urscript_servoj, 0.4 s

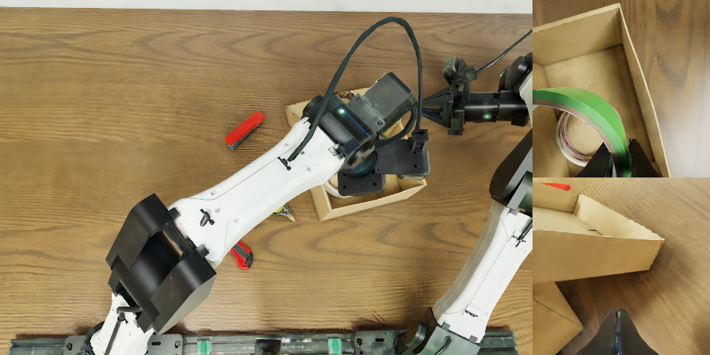R joints -26 148 122 -81 -62 -92, 463 -311 76, 25 85 -46, 87 -41 -28, 0. L joints -51 122 110 -54 16 38, 285 -172 159, 3 -47 -88, -100 3 -5, 10. Camera 67 30 786, 33 -4 -94, -1 -100 3
servoj([-0.4603, 2.5918, 2.1226, -1.4097, -1.0753, -1.6092]) # right
rq_move(255) # right
servoj([-0.8867, 2.1298, 1.9208, -0.9489, 0.2855, 0.6632]) # left
rq_move(226) # left

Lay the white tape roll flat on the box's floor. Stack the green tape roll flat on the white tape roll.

servoj([-0.8697, 2.2447, 1.8106, -0.8108, 0.2850, 0.6677]) # left
rq_move(255) # left
